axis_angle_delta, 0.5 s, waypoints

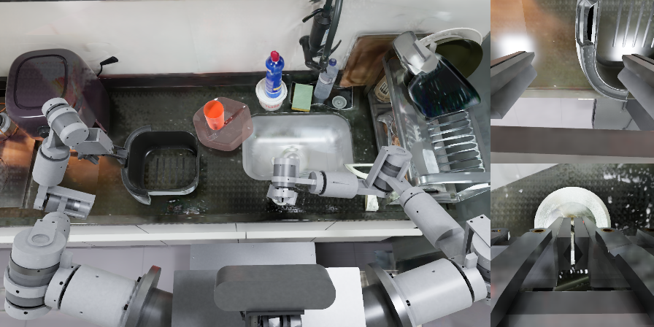R 314 -96 25, 23 -8 -97, -33 -94 0, 2. L 392 468 205, -1 -1 -100, -1 -100 1, 74. Camera -14 37 1298, 34 0 -94, -1 -100 0

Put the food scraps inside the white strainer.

right position: 0.4 -0.2 2.4; rotation: 0.33 0.84 -0.42 0.4; gripper: 1.6
left position: 0.0 0.0 0.0; rotation: -0.78 -0.62 0.02 0.1
